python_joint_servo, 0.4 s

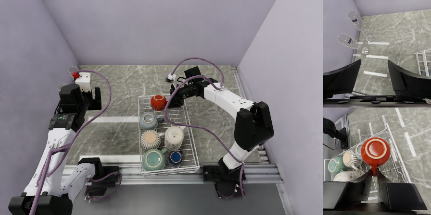R joints 23 99 74 -31 -50 -26, 308 -38 170, 1 85 -53, 92 -21 -32, 13. L joints 1 52 47 -25 -9 7, 296 340 239, 86 18 -48, 10 -98 -19, 86. Camera -119 10 854, 51 -2 -86, -1 -100 1
right.servo_j([0.410, 1.723, 1.287, -0.544, -0.869, -0.460])
right.gripper.move(0.013)
left.servo_j([0.017, 0.907, 0.827, -0.445, -0.165, 0.123])
left.gripper.move(0.086)

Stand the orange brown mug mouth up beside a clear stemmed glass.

right.servo_j([0.392, 1.769, 1.560, -0.920, -0.982, -0.066])
right.gripper.move(0.000)
left.servo_j([-0.495, 0.975, 0.926, -0.526, -0.476, 0.347])
left.gripper.move(0.060)
